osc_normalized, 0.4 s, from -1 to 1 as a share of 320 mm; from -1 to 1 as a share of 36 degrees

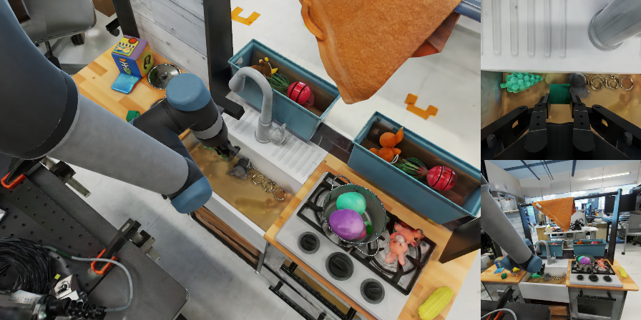R 663 -81 -18, 19 -12 -98, 4 -99 13, 28. Camera 358 -390 772, 35 29 -89, 64 -77 0

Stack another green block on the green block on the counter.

[-0.183, 0.259, 0.273, 0.090, -0.008, 0.284, 1.00]
